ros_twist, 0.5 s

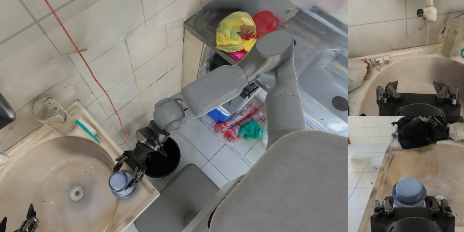R 333 102 77, -4 81 -59, 100 3 -2, 65. L 464 375 138, 78 -23 -58, -28 -96 0, 79. Camera 142 28 871, 28 -27 -92, -70 -72 0

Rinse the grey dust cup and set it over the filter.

right_twist: {linear: {x: 0.097, y: 0.074, z: 0.060}, angular: {x: 0.00, y: 0.00, z: -0.23}}
right_gripper: {position: 0.024}
left_twist: {linear: {x: 0.000, y: 0.000, z: 0.000}, angular: {x: 0.00, y: 0.00, z: 0.00}}
left_gripper: {position: 0.080}
